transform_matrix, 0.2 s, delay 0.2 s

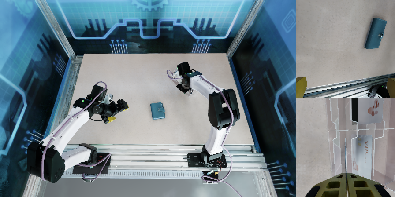R 429 -228 84, 44 -18 -88, 56 -71 43, 1. L 214 156 139, 21 -53 -82, 33 -76 57, 93. Camera -159 -6 953, 50 1 -87, 1 -100 -1
right matrix: 0.698 0.562 0.444 0.429 0.683 -0.708 -0.178 -0.228 0.214 0.427 -0.878 0.084; gripper: 0.001
left matrix: 0.923 0.325 0.206 0.214 0.385 -0.757 -0.528 0.156 -0.016 0.566 -0.824 0.139; gripper: 0.093

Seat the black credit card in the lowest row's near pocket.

right matrix: 0.694 0.553 0.462 0.434 0.691 -0.692 -0.208 -0.230 0.204 0.463 -0.862 0.065; gripper: 0.000
left matrix: 0.923 0.324 0.206 0.214 0.384 -0.758 -0.528 0.156 -0.015 0.566 -0.824 0.139
